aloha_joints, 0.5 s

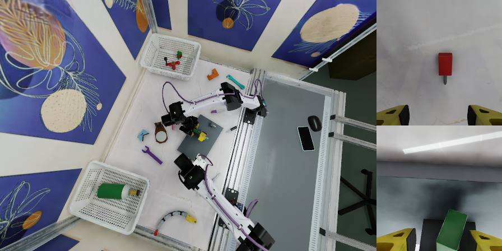R joints 32 140 125 -92 -20 42, 314 -42 50, -43 14 -89, -24 -97 -4, 34. L joints -27 93 67 -64 -9 79, 261 200 82, 7 15 -99, -96 27 -2, 43. Camera 293 115 847, 8 -22 -97, -95 -31 -1
[-0.477, 1.628, 1.177, -1.120, -0.163, 1.376, 0.46, 0.558, 2.450, 2.187, -1.611, -0.354, 0.739, 0.37]

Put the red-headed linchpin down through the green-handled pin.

[-0.490, 1.649, 1.124, -1.083, -0.241, 1.351, 0.46, 0.558, 2.450, 2.192, -1.650, -0.357, 0.738, 0.38]
